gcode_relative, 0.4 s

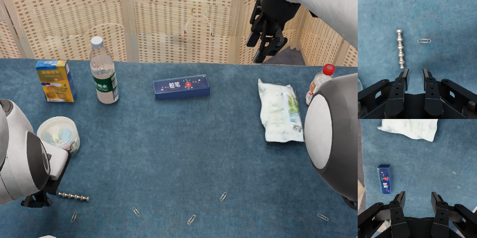R 559 -159 318, -6 25 -97, -97 -23 0, 45. L 299 312 58, -1 -4 -100, -99 16 1, 23. Camera -117 -26 961, 59 3 -81, 6 -100 0

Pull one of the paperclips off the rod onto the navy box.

T1 G91 G1 X0.0 Y0.0 Z0.0 A0.0 B0.0 C0.0 S45.0
T2 G91 G1 X22.9 Y-20.8 Z3.8 A-3.9 B0.4 C0.4 S32.1
